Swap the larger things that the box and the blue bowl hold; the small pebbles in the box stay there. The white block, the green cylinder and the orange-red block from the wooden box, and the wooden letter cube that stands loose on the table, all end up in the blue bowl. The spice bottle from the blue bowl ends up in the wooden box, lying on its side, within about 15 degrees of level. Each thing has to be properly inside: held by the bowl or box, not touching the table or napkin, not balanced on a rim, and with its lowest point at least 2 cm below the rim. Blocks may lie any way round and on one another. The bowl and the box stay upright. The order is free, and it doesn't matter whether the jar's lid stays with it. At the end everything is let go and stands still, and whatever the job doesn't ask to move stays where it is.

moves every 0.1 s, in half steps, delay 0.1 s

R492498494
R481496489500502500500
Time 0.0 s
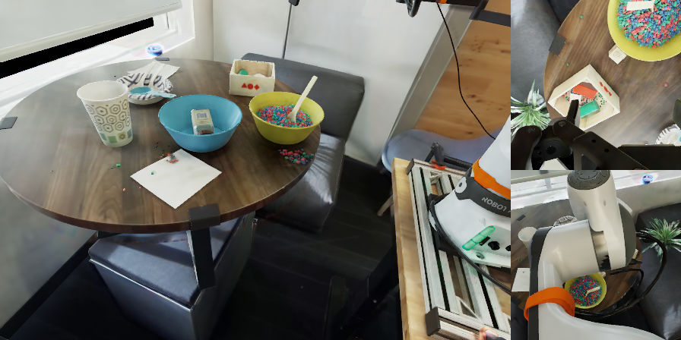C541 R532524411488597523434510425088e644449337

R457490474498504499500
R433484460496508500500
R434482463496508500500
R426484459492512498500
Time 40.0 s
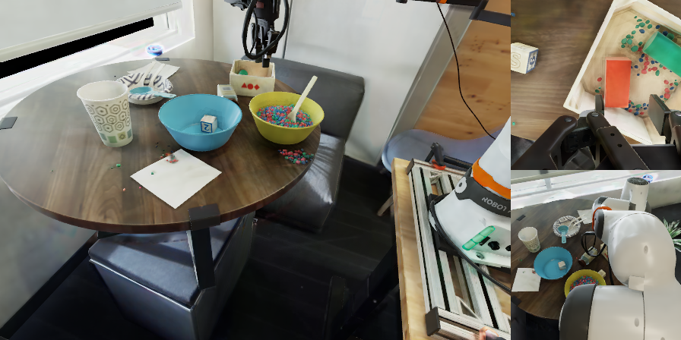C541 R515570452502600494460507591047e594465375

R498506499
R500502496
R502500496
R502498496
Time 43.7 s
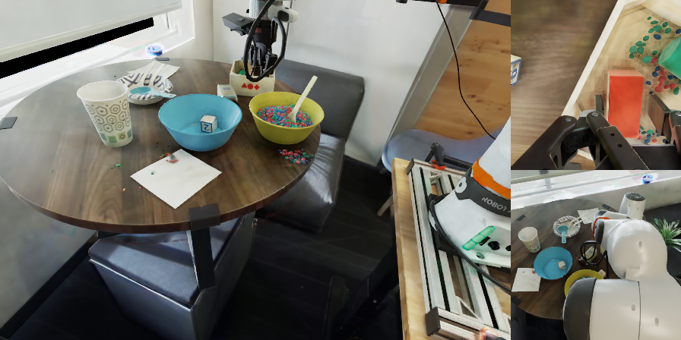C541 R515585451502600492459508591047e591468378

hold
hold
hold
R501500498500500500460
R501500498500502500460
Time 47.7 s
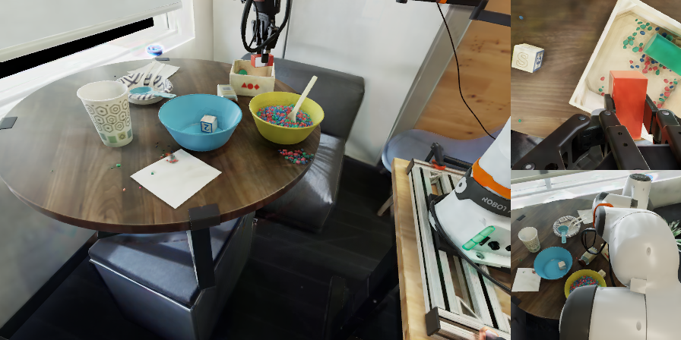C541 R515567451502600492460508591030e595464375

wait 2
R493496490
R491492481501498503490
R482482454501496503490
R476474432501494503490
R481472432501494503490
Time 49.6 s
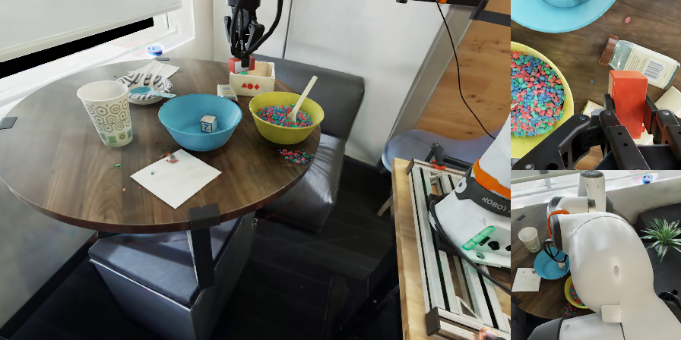C541 R500559416503600494442507581030e598458362

R486500425506484507490
R485502423506484507490
R482506415505482509490
R488504431505486509490
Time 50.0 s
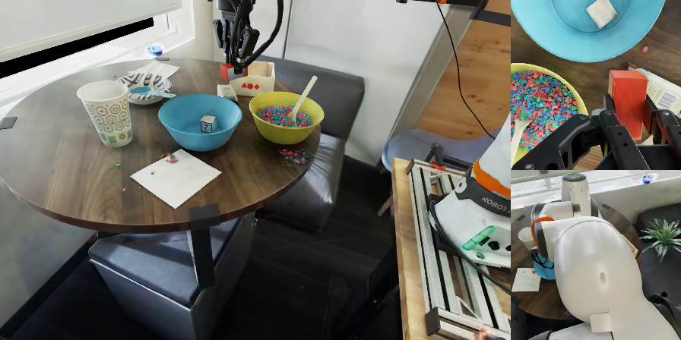C541 R496559404502600495435505576029e599457359

R487508428504488506490
R486510425504488506490
R481514416504486506490
R487512432504490506490
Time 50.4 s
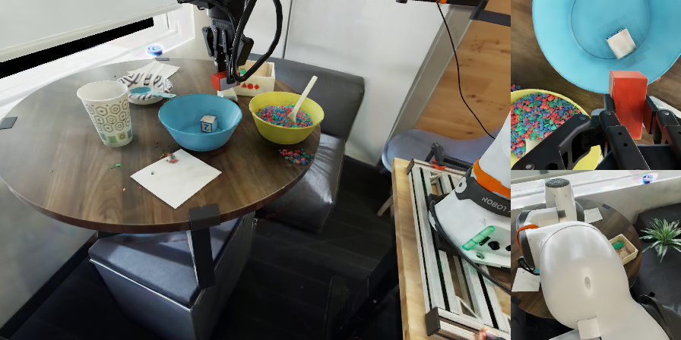C541 R493561393502600496430504571029e599456357

R485516432504492506490
R482522430503492508490
R477528421503492508490
R483524437504494506490
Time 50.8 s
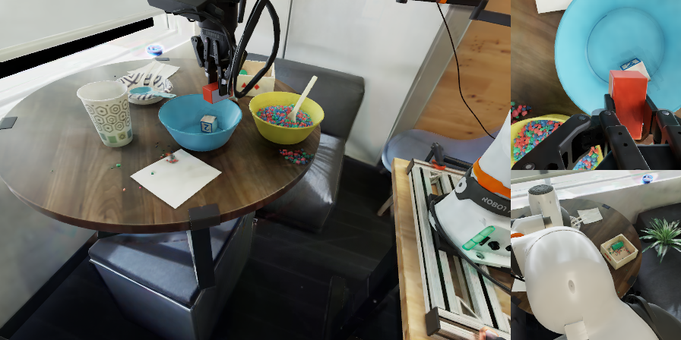C541 R490563382501600497426503567029e598456355

R488546455504496506490
R492562474502498505490
R494572484
R496558489
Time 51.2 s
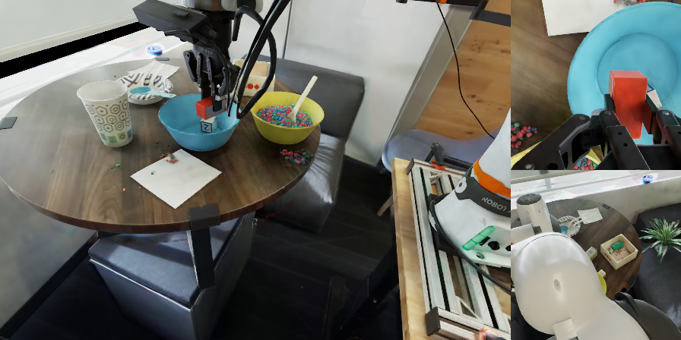C541 R488569375501600498424502565029e596457353

R496550494
R496542494
R498536495502500505490
R500534496502500505490
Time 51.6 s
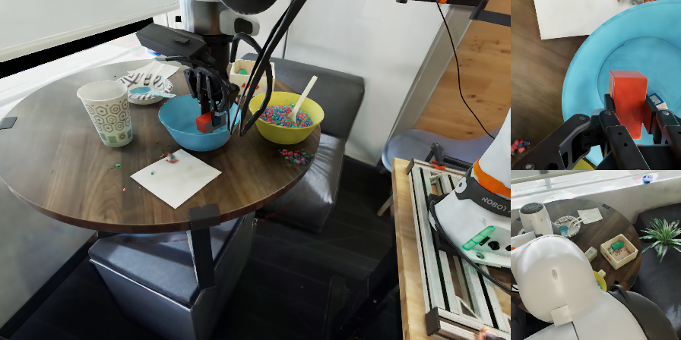C541 R487576375501600498424502565029e593459354

R500528496
R500524496
R501522498
R501520498
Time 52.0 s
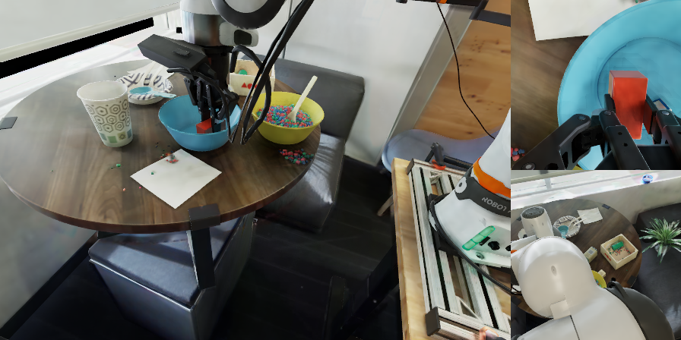C541 R487580375501600498424502565029e591460355

R502520501
R502516501
R502512501
R502508501
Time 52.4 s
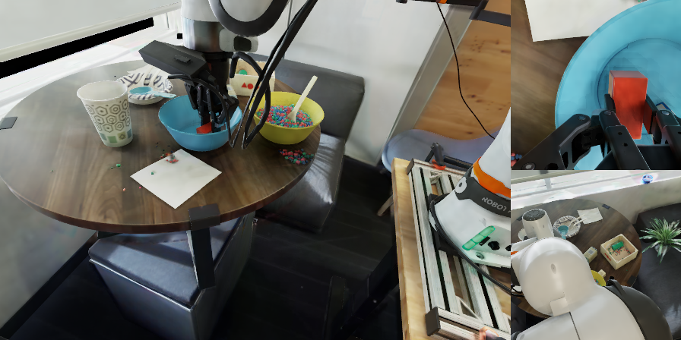C541 R487583375501600498424502565029e590461355

R502506501
R504504500
R504502500
R504498500501500503514
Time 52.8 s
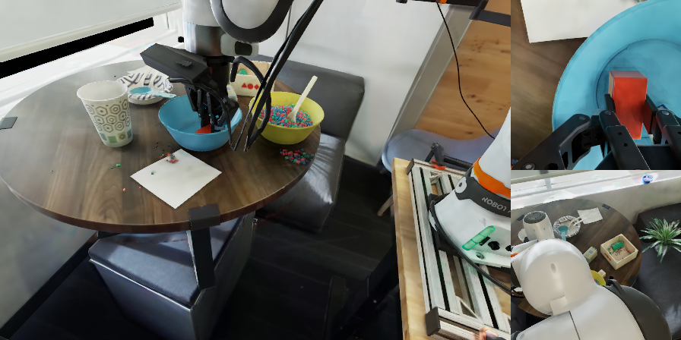C541 R487584375499600498424500565029e590461355

R503496499499500502508
R503494499500500500508
R503494497
R503494497
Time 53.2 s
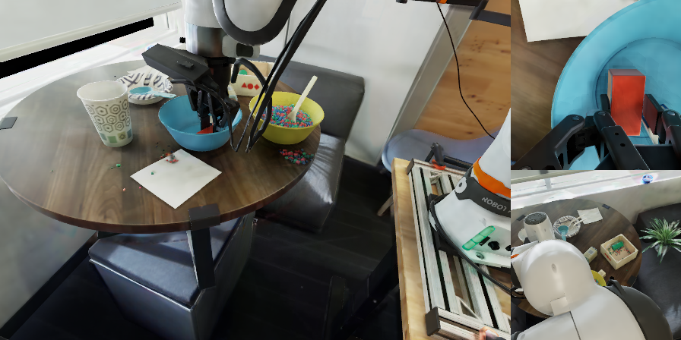C541 R487584375498600499424500565037e590461355

R503498497
hold
hold
hold
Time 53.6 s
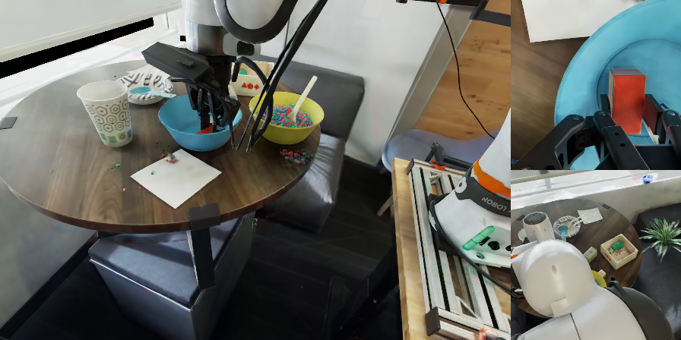C541 R487584375498600499424500565037e591460355

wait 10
R497488501
R497478501
R497448501
R499422502
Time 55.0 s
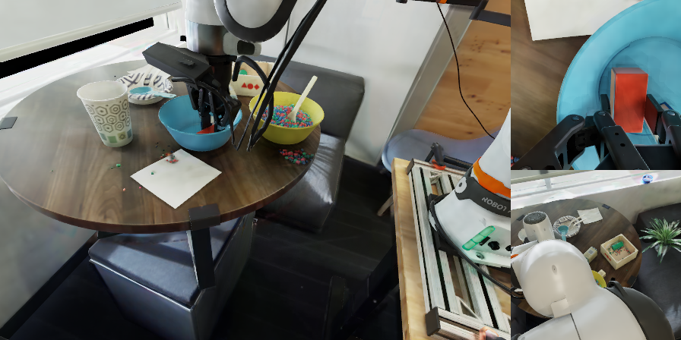C541 R488583375499600499424500565037e592460355

R507404532500496504500
R516396560501494507500
R524414582503488508500
R529434590503484508500
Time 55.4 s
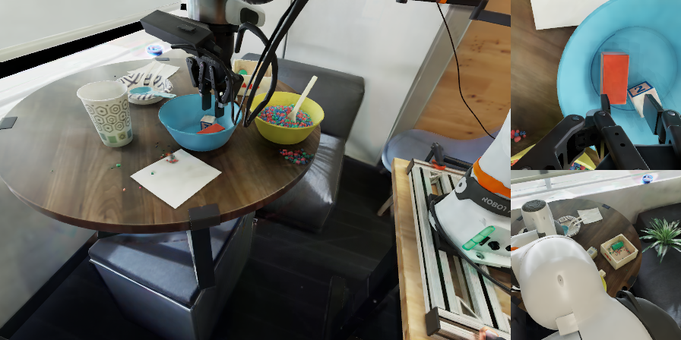C541 R488570380497600500424498565037e597457354

R530454589503482508500
R530470587502478510500
R531476585503476512500
R532478583502474514500
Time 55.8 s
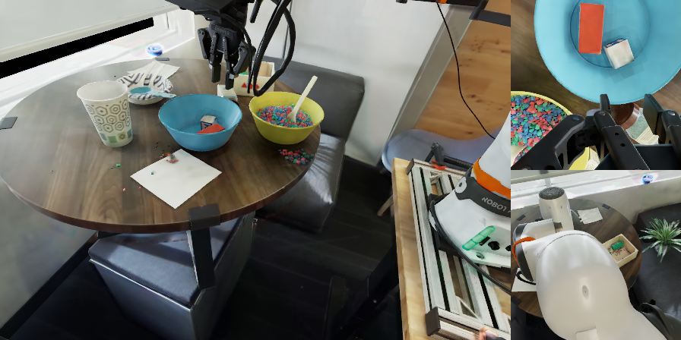C541 R492562395494600502420494560037e602455355

R528482583504472520500
R523486583505470522500
R523488583506468525500
R524494586506468525500
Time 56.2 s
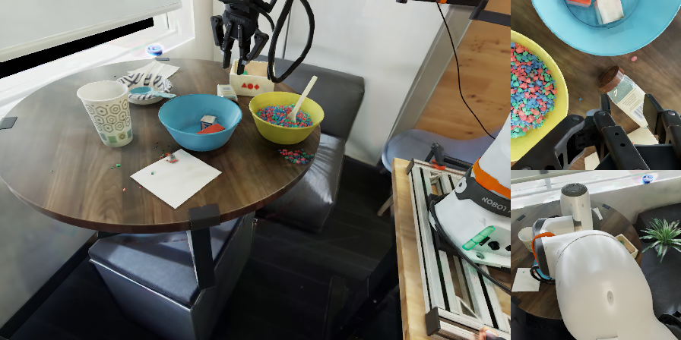C541 R497559409488599504414488550037e606453357

R524496586506466525500
R523498588508466526500
R522500590509468524500
R524502591509470524500
